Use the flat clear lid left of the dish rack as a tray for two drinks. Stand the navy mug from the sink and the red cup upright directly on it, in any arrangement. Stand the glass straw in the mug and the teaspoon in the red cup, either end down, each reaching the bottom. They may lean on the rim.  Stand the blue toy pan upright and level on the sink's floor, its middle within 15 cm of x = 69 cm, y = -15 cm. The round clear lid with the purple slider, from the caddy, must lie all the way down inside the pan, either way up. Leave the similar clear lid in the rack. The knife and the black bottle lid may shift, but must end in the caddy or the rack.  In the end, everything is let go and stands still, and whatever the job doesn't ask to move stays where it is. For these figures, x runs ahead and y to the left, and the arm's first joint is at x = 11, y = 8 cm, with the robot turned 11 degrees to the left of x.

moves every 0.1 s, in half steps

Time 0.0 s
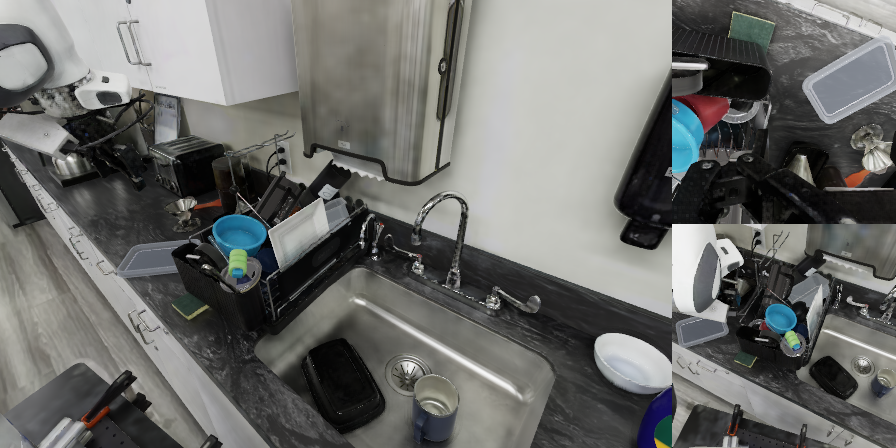C531 R392566404495595531410483539088e375482267

R521504493500494500464
R539510485498488502464
R584520470498476504467
R620530455496466506477
R649538443493458508487
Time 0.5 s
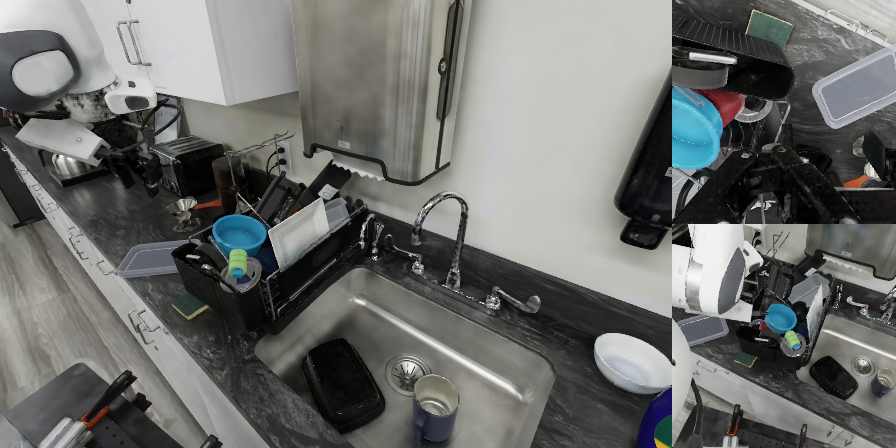C531 R403568400490595530406481530053e379481268

R663542438491454507500
R671542434492450505500
R675540436492448505500
R677538443492448505500
R678538445490448503500
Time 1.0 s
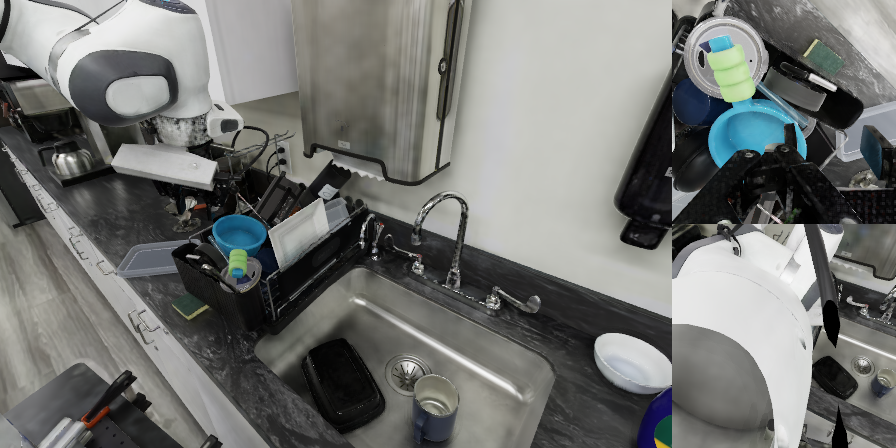C531 R434577387477595523403476502052e388479275

R641556460490454503500
R606574476490460501500
R559576490490470501500
R530570500492478501500
R514550507496486502500
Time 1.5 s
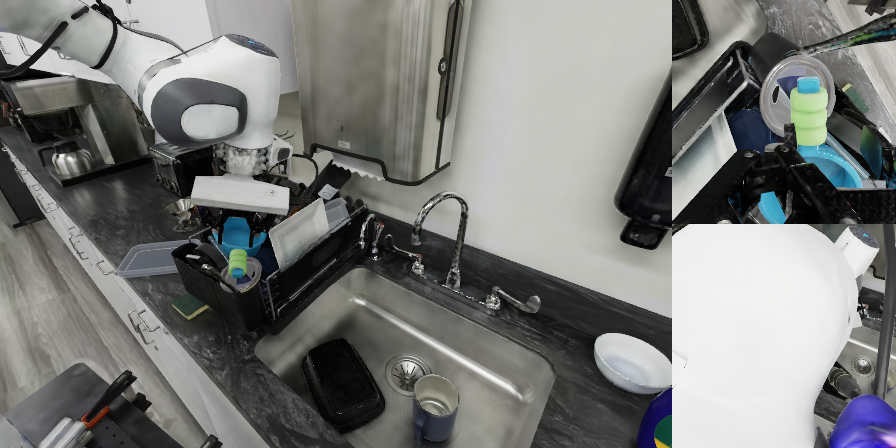C531 R449590381472595512405474485052e396477290

R511532513500490500500
R509514513504494500500
R509502513506496500500
R509496513506498500500
R509494513506500500500
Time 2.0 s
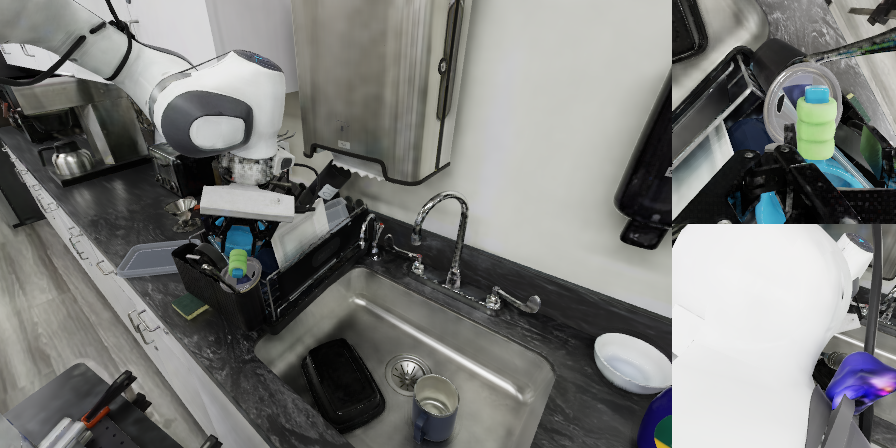C531 R449593381472595509405474482052e397477294

R509494513506500500500
R509494513
R507496511
R506498506
R502500504
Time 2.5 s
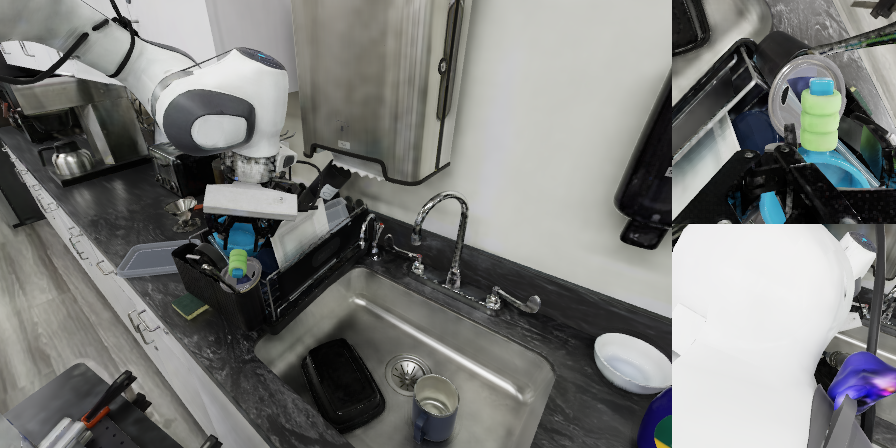C531 R450592383471595512405474481052e397477294

hold
hold
hold
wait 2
R515494487500504498484
R530488478498510498484
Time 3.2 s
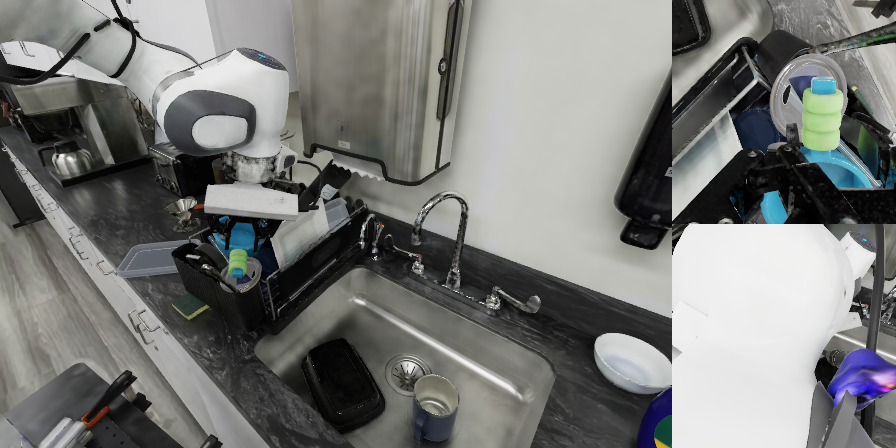C531 R451593383472595512405474482044e398477294

R566480453498520496487
R595472433496530494500
R626494421493544489500
R640518420491554487500
R648552428489562485500
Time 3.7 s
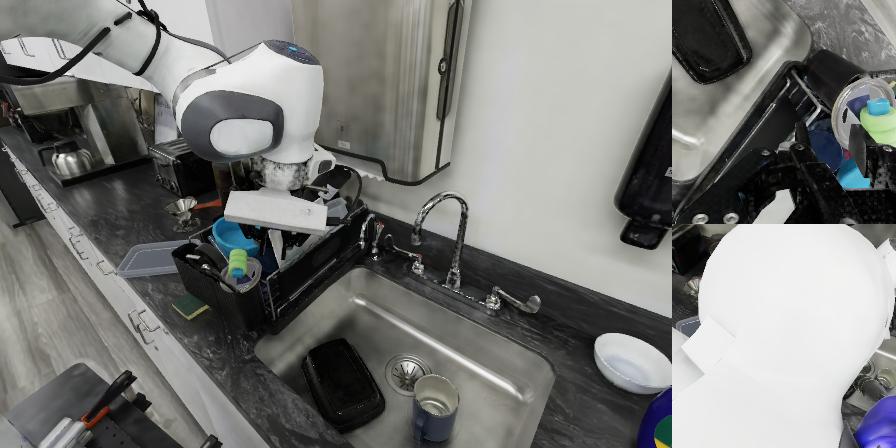C531 R471591373479596519403478504035e400477294

R651580439485566487500
R652598447485568487500
R656606455485570489500
R659608457487570489500
R661606460487570489500
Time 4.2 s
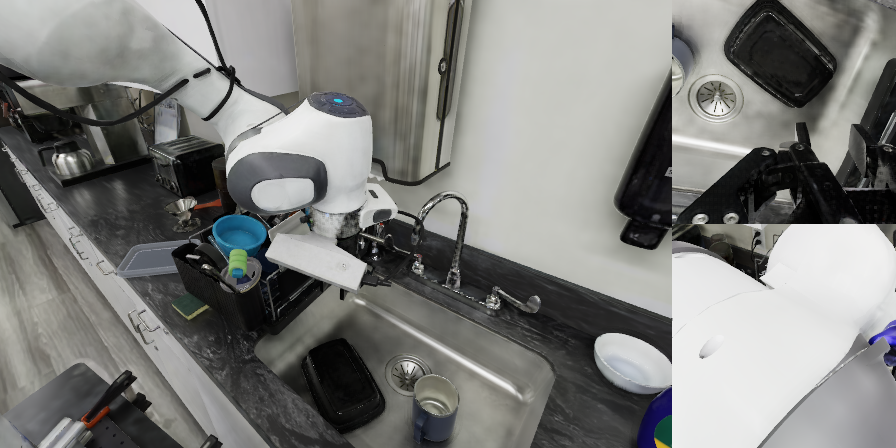C531 R499607363496598520412488545035e409481308

R663606460489570489500
R663606460489570489500
R653616465491566491500
R644626472491560491500
R621644487492550493500
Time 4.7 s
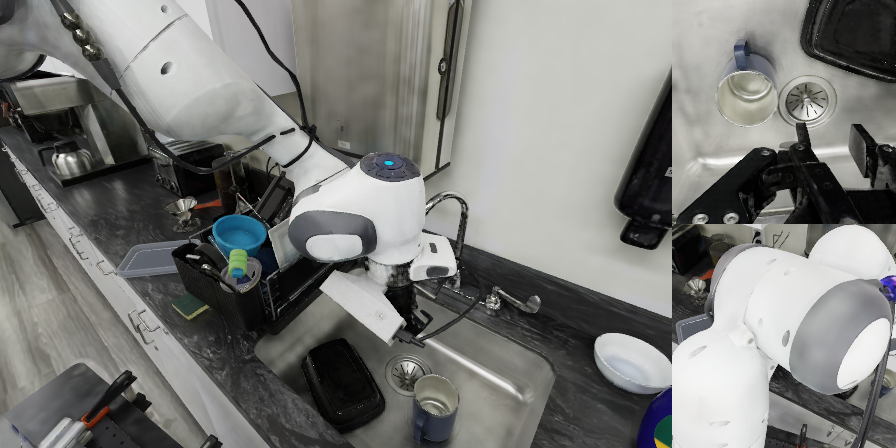C531 R524624355510599514434496575035e423492326

R604656498494542496500
R582646506496532498500
R566630509498524498500
R549598510500518498500
R539572513502514498500
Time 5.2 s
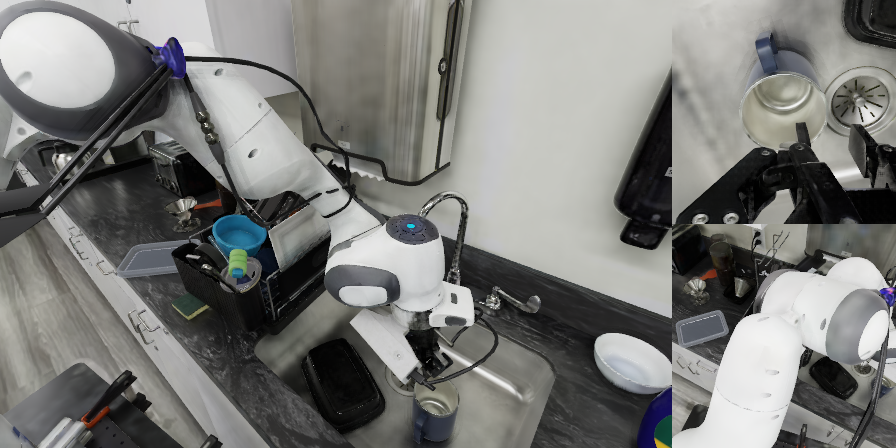C531 R538650353515599507449502586035e439512338

R529546512504512500500
R521532512504510500500
R513518511504508500500
R507510511504506500500
R503504510506506500500
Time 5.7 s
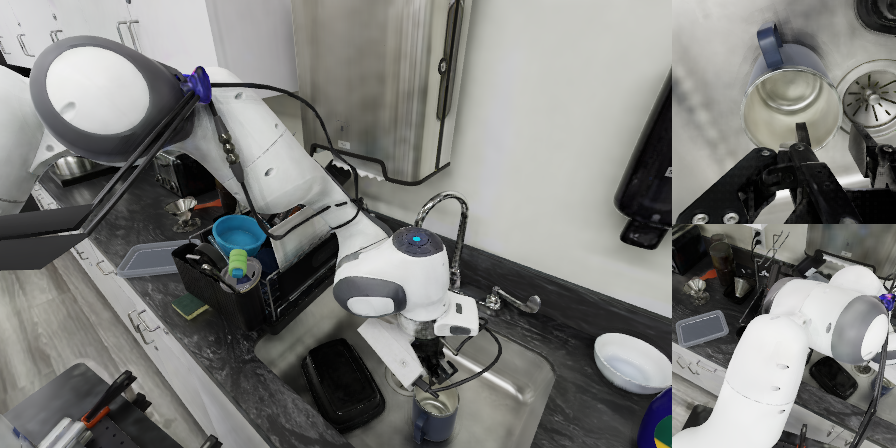C531 R541655354516599506451502587035e442518340

R501502508506506502500
R500502506504506502500
R500502506504504502500
R498502506
R498502504
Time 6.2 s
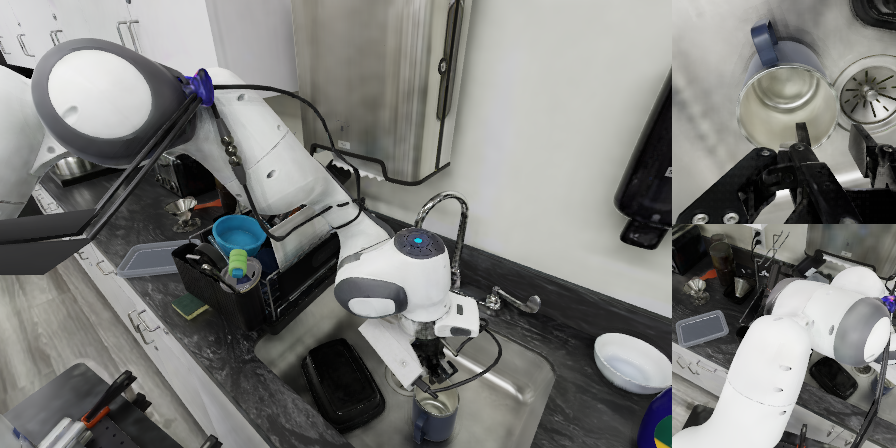C531 R542655354516598508452501588035e443518339

hold
hold
hold
hold
hold
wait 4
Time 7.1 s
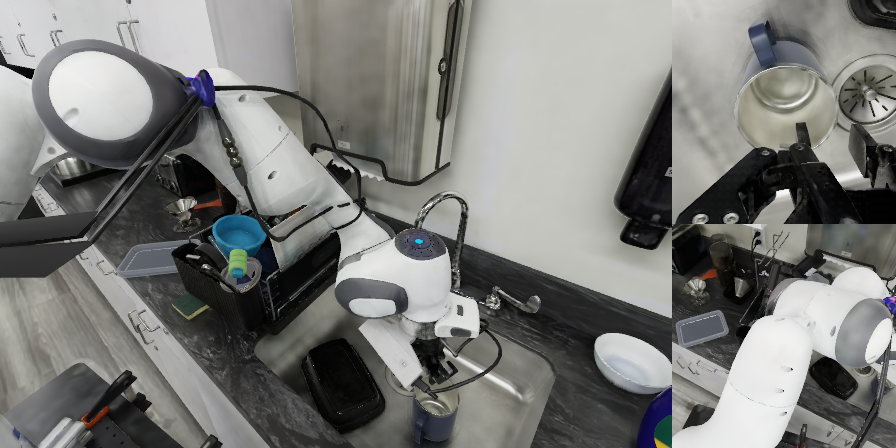C531 R542656355515598508453500588035e443518339

hold
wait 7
R498514502
R496530506
R495548510
R497566510
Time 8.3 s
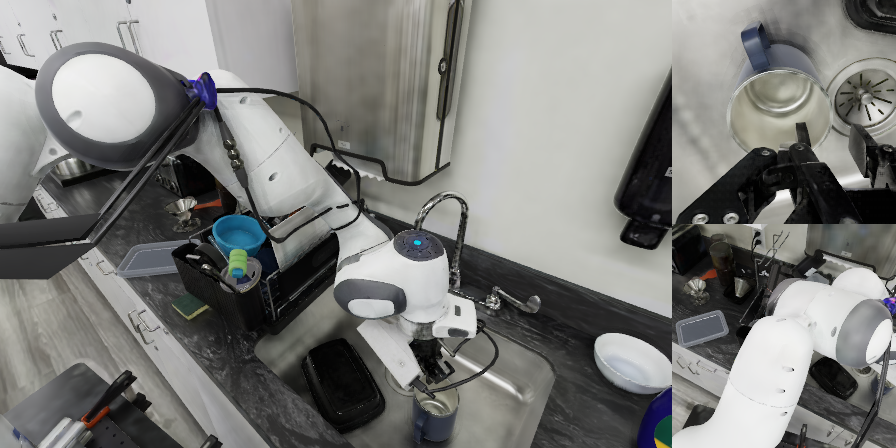C531 R540658356514599508452500588035e443519339

R503570508
R509570509
R513558509
R515550509
R518536507
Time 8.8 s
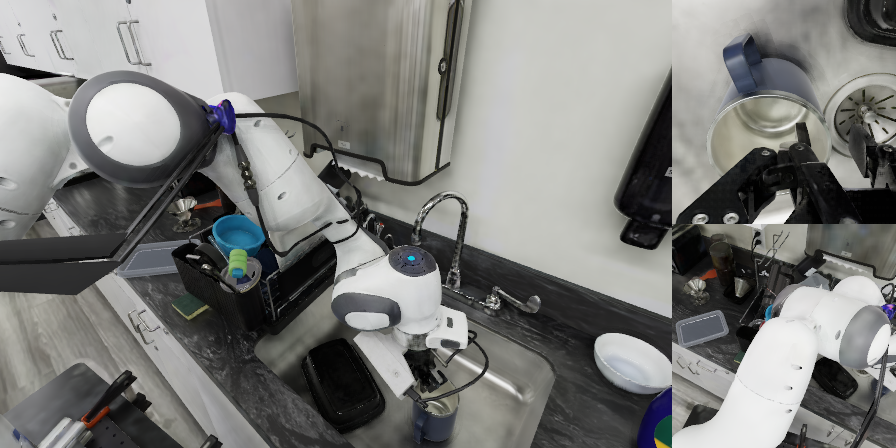C531 R539666357514599507452500588035e446524340

R518526505
R516520503
R514516503
R514516503
R512516503
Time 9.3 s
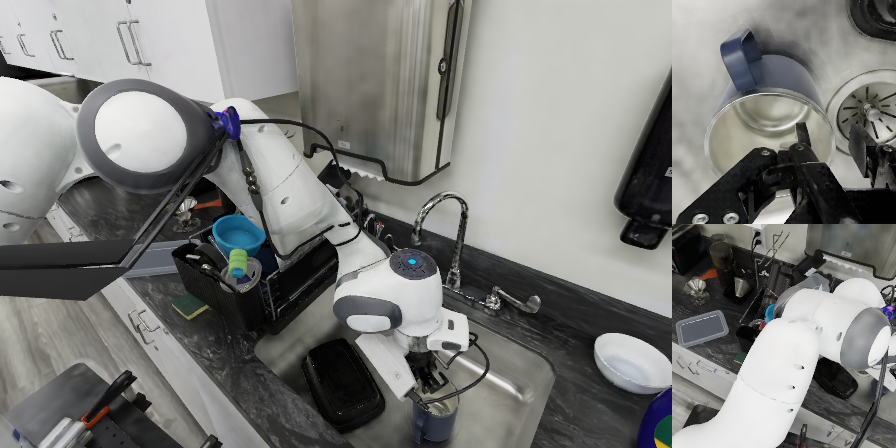C531 R540667357514599507453500588035e447526340

R508514503
R504508502
hold
hold
R500496500
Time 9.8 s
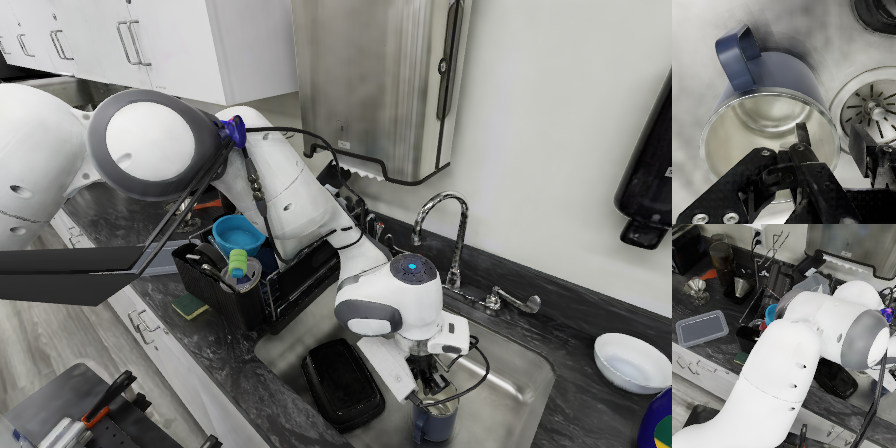C531 R541669357515599508453500588035e447528341

R498496500
R498496498
R496496498
R496496498
R496496498
R496496500
R496496500
R496496500
R496496500
R496496500
R496496500
R496496500
R496498500
R496498498
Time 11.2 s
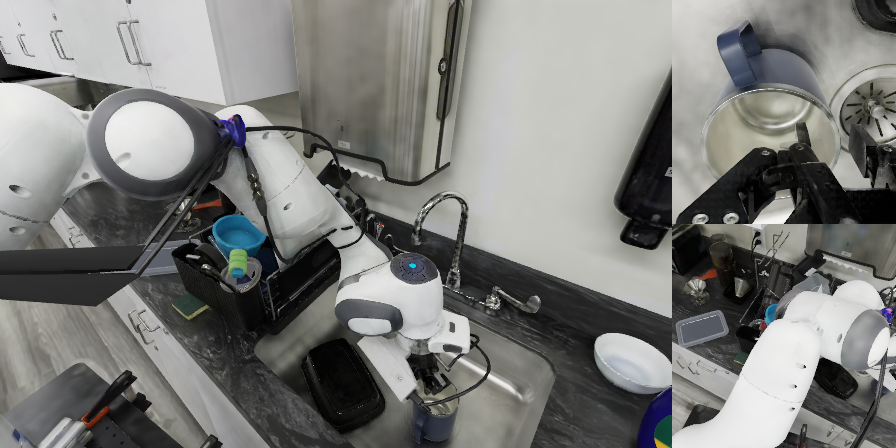C531 R541669358516598508453500588035e447527341

R496500498
R496500498
hold
hold
hold
hold
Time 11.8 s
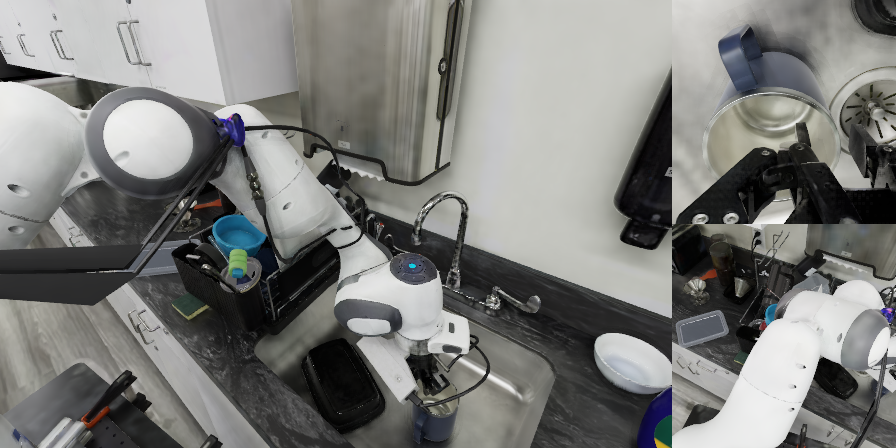C531 R541669357515599508453500588035e447527341

R500498502500500500464
R500498502500500500464
R500498502500500500468
R498500500500500500477
R498500500500500500487
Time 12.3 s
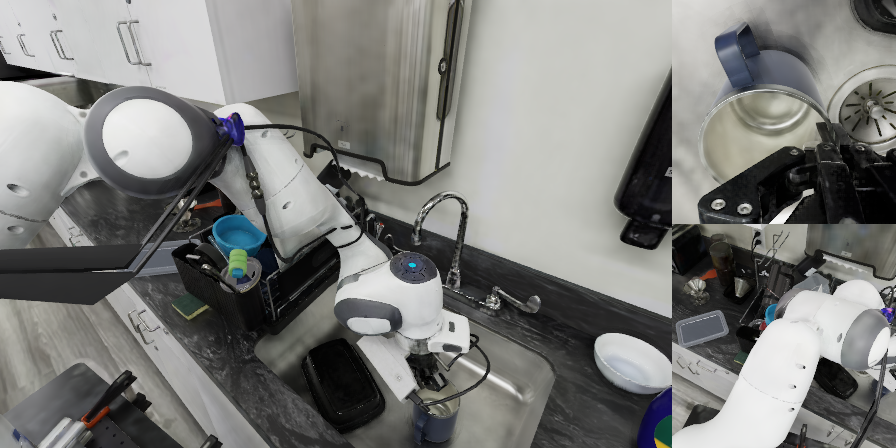C531 R541668357515598508453500588006e447527341

R498502500500500500494
R498502500500500500494
R498502500500500500494
R500484502
R502466504
R502426504
R504388504
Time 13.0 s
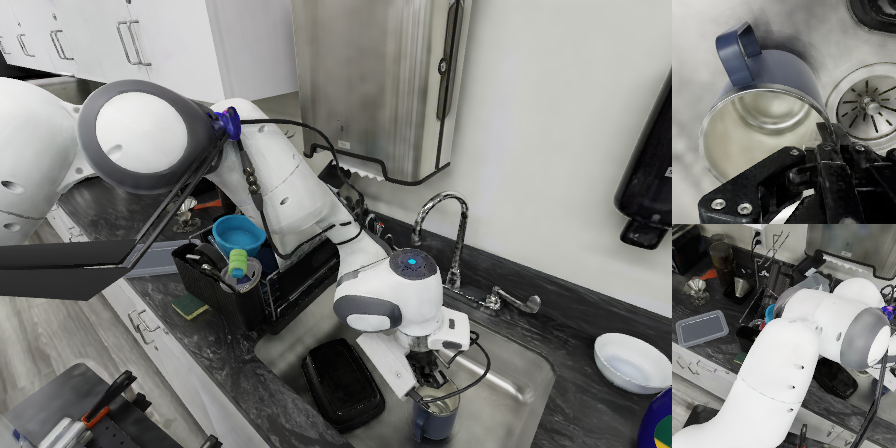C531 R541665358516598508452500588006e445524340

R498352504
R488330503
R458322505500500502494
R431322507500498502494
R407322509498496502494
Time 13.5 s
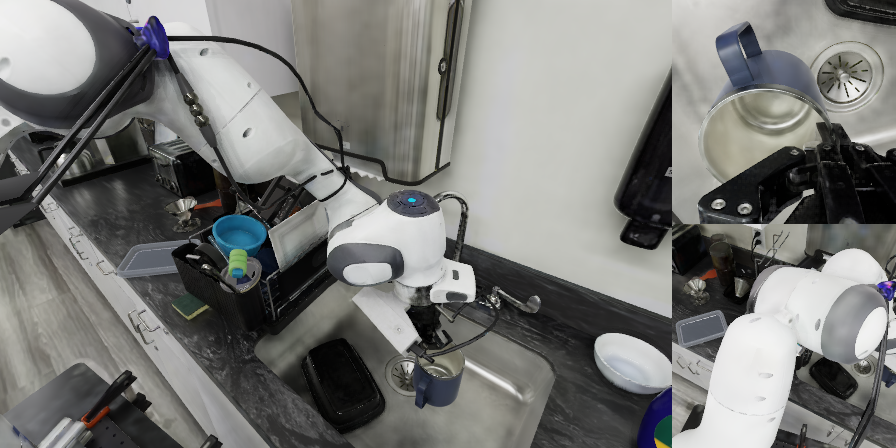C531 R538638360516598509450500587006e434507336

R393324512498496502494
R387322514500496502494
R385322514502496502494
R387320512502494502494
R389318510504494500494
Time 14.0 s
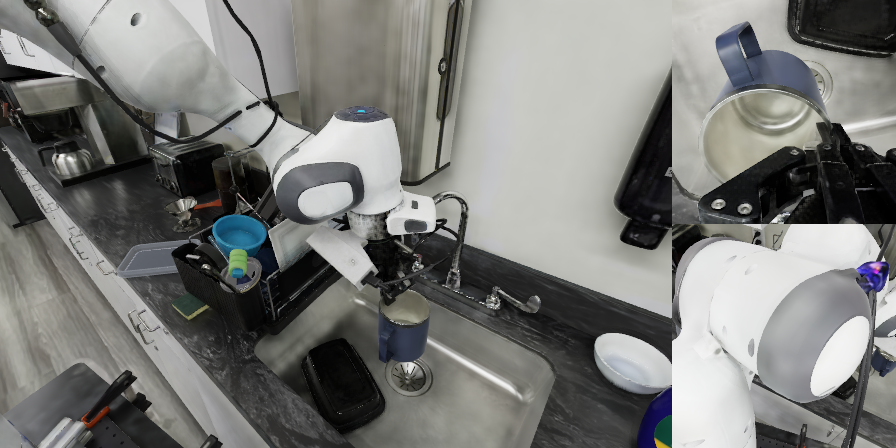C531 R519609363514599507445502584006e414487322

R393318510504496500494
R395316510506496500494
R397318513506496498494
R401322515506498496494
R398338523506498496494
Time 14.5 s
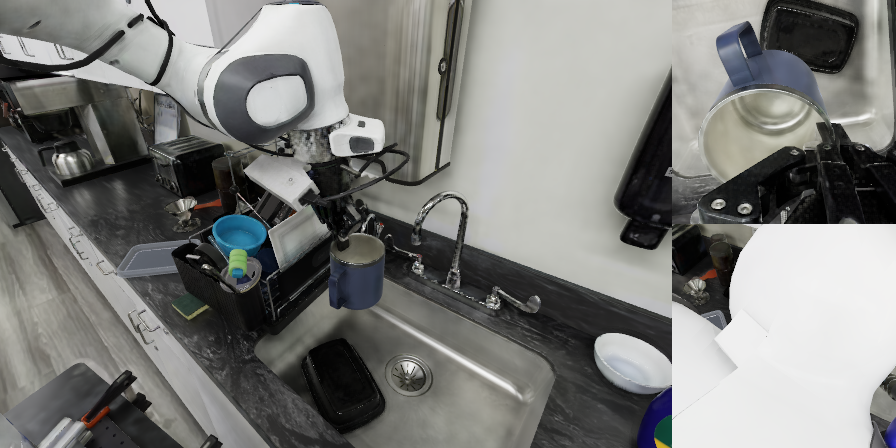C531 R498580368512599509440500580006e401478292

R398354531504498494494
R393382540502498494494
R390402550500498494494
R383430564498498494494
R380450574498496494494
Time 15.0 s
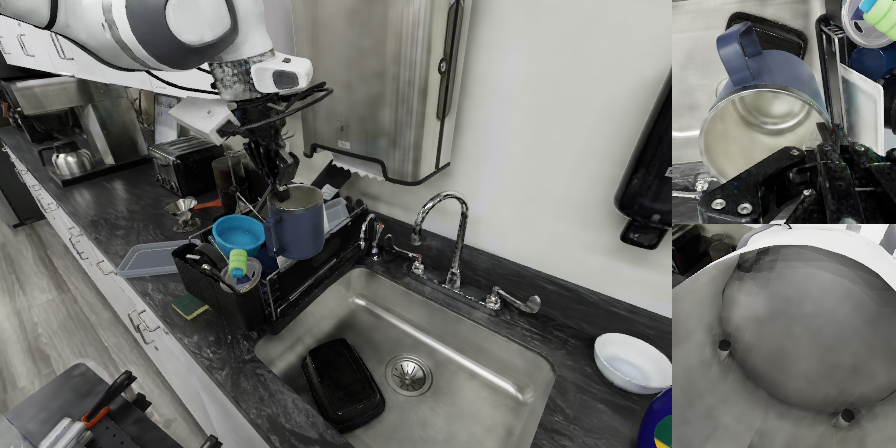C531 R473562378510599512434498575006e393479276

R376468583498496494494
R373478589498496494494
R371482595498498494494
R369480599500498496494
R368482603502498498494
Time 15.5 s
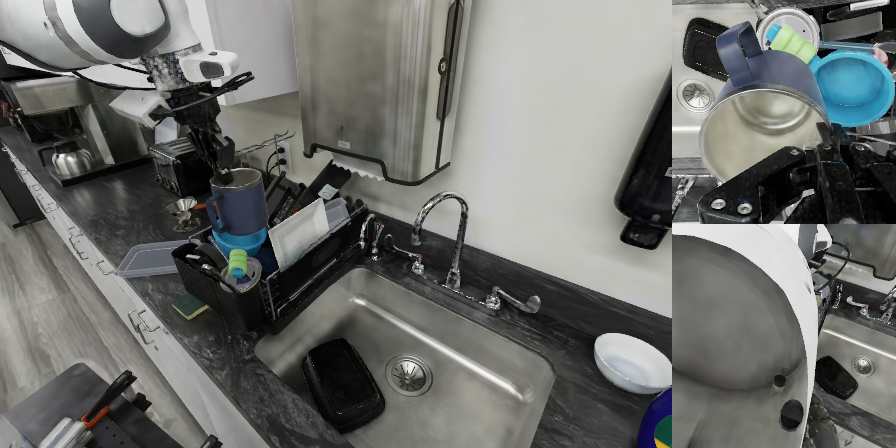C531 R444561395512599512428500570006e391478277

R370484607502498500494
R374494613500498500494
R377500621500498500494
R380510632502498500494
R384520638502498500494
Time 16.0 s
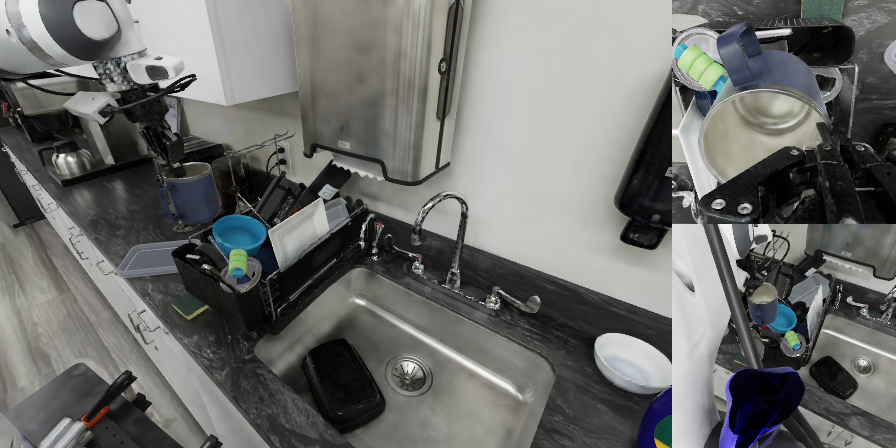C531 R416563410511599512423501564006e390477285

R385534642504498500494
R387544644504498500494
R389558646504498500494
R389568646502498500494
R389578648502498502494
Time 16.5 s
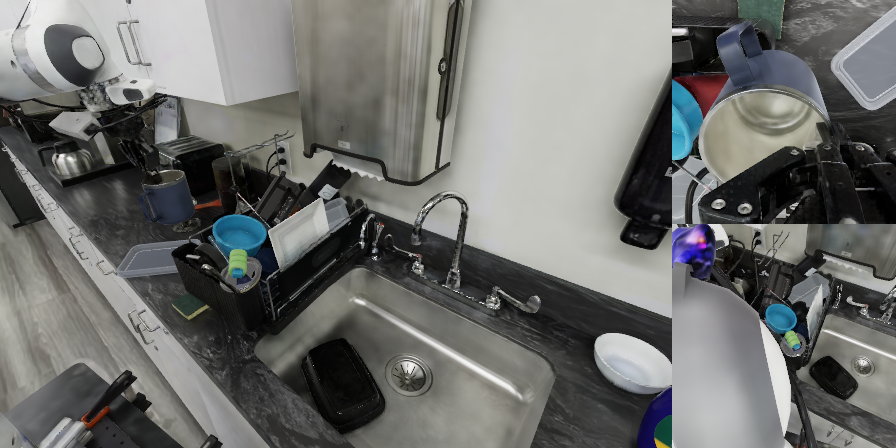C531 R394573426511599513419501559006e388477301

R389584650502498502494
R391588653504498500494
R391590653504498500494
R395594651504498498494
R399598651504498498494
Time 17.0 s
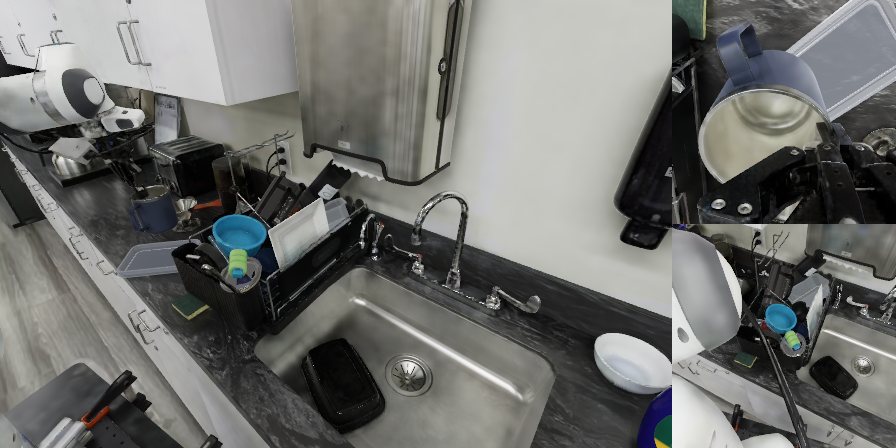C531 R369593446508599513415500553006e384484327

R430608635504500496494
R457616619
R491604594504504496494
R508588577504504496494
R518562561506504496494
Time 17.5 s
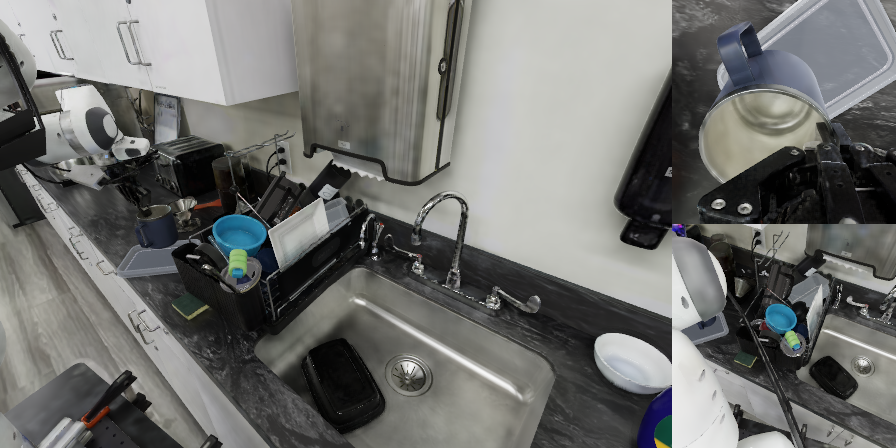C531 R361613458507599512414500551006e380495345

R518540553506506496494
R519524547506506496494
R517518543506506496494
R515510541506504494494
R515506539506504494494
